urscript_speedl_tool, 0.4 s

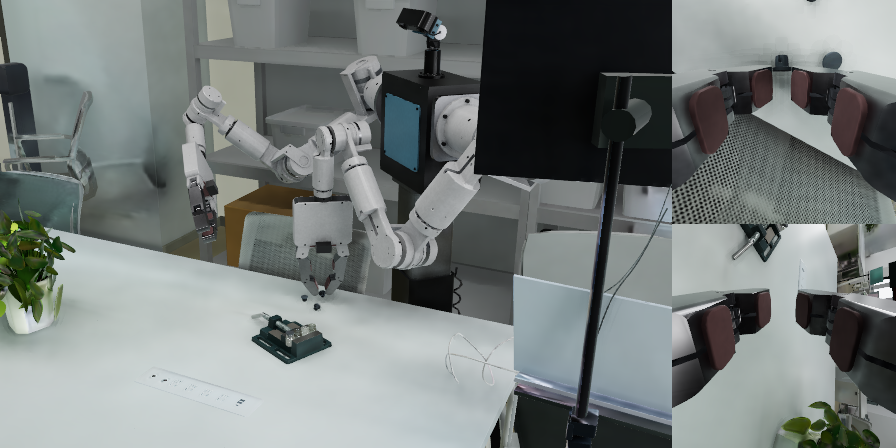R -346 691 1815, 20 51 -84, -24 -80 -55, 38. L -40 867 1833, -1 99 12, -99 0 -10, 24. Camera 885, 0 34 94, 100 0 0

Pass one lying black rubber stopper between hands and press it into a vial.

speedl(in_tool([0.002, 0.005, 0.001, -0.01, 0.01, 0.00]), a=5) # right
rq_move(160) # right
speedl(in_tool([0.003, 0.003, -0.032, 0.02, 0.03, 0.15]), a=5) # left
rq_move(196) # left
